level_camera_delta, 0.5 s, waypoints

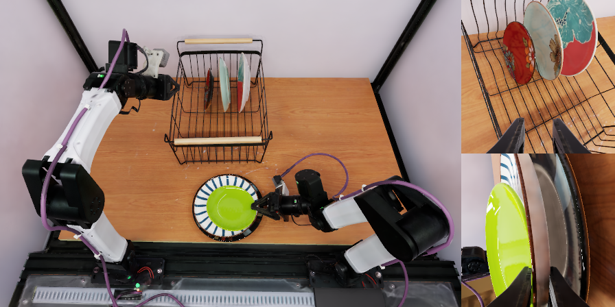R 67 809 302, -90 43 12, 42 91 -5, 11. L -175 585 587, 49 63 60, 87 -29 -41, 20. Camera 851, -1 85 52, 100 1 0

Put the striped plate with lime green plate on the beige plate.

R500501498499499499515 L501501500499500499499
